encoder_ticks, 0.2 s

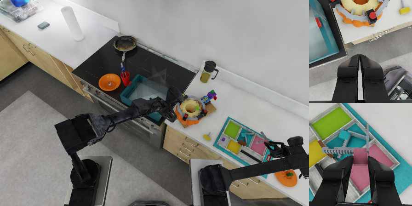R joints -80 51 -6 55 70 -127, 236 -696 110, 71 28 -64, 30 -95 -8, 24. L joints -53 12 10 2 36 -2, 320 -92 284, 32 -39 -87, -76 -65 1, 0. Camera -99 -23 1082, 51 2 -86, 5 -100 1
1139,2626,1979,2669,2841,607,24,1449,2187,2166,2071,2455,2026,0

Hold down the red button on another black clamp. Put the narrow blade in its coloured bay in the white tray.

1130,2669,1945,2694,2830,565,0,1449,2187,2166,2071,2455,2026,0
